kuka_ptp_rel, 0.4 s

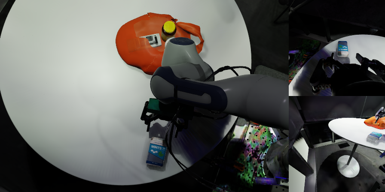R joints -3 7 -8 -134 49 111 40, 450 71 87, -11 70 -71, 99 15 0, 88. Camera 451 212 1494, 7 -17 -98, -94 -35 0

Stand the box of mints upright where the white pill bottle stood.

PTP_REL {A1 1.23, A2 1.40, A3 1.60, A4 -1.46, A5 2.76, A6 3.14, A7 -1.29}
GRIP(87.3)
